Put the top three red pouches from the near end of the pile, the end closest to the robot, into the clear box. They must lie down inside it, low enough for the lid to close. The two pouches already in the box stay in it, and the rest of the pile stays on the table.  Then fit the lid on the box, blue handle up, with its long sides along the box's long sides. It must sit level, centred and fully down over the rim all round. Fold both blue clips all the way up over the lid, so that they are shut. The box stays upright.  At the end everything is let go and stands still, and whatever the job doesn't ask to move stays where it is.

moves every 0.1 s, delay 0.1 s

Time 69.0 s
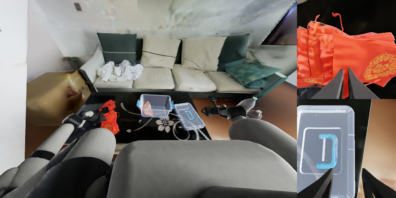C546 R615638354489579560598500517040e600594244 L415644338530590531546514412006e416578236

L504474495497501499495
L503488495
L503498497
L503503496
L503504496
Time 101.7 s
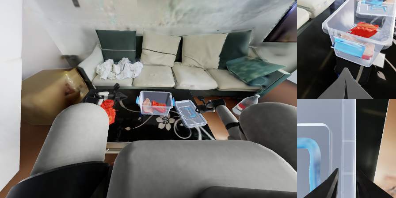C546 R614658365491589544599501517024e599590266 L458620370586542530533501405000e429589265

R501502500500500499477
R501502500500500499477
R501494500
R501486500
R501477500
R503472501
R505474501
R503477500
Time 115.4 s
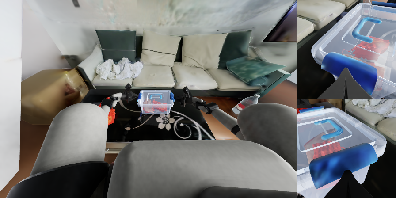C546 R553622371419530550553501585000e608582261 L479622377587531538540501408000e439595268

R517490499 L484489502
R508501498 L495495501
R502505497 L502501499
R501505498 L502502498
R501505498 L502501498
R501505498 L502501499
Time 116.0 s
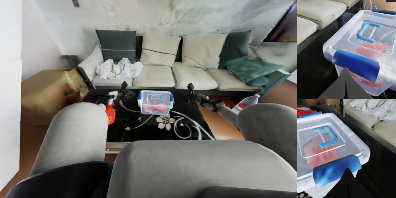C546 R558616372419530551553499585000e611578261 L474618378587532539540501408000e436594268

R501504499 L502501499
R502502499 L502501499
R501501500
R501502500
hold
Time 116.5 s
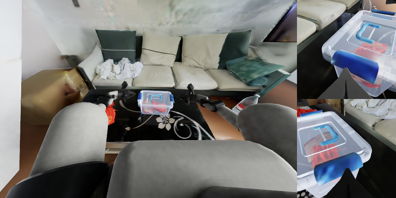C546 R558617371419531550553500585000e611578260 L474618378587531538540501408000e436593268

hold
R514495499500500500520 L486495501500500499520
R528489498500500500520 L472489501500500499520
R542484498501501499540 L456483504500498501540
R545483497501501499528 L451478506501498502528
R540489496500501499531 L460481505501499501530
R531492497499500499518 L467486503501499501517
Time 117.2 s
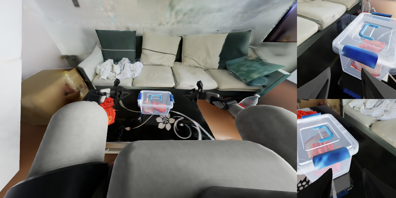C546 R573610370419530550553500585047e615572258 L460611378587531537539499408048e433590269

R516496498500500500509 L482493502501500500508
R507499500 L491497502
L497498502
L497499501
L497499501
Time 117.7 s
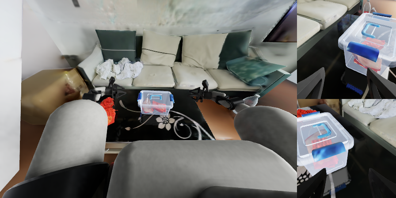C546 R579609369419531550553500585059e617569257 L455609378588531537539499408060e431587270

L497499501
L498499501
L498500501
hold
hold
hold
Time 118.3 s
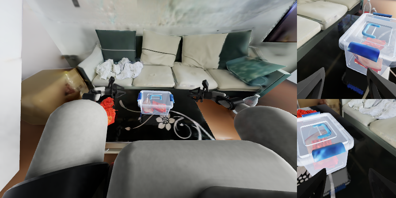C546 R579608369419531550553500585059e617569257 L454609379587531538540500408060e431587270

hold
hold
hold
hold
hold
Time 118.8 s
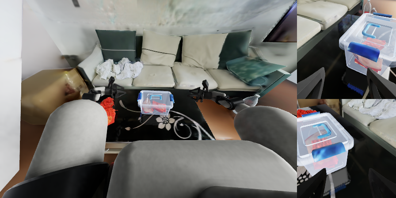C546 R579608369419531550553500585059e617569257 L454608379587531538540500408060e431587270

hold
hold
hold
hold
hold
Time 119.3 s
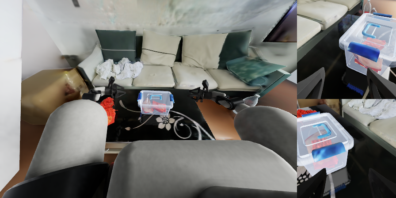C546 R579608369419531550553500585059e617569257 L454608379587531538540500408060e431587270

done
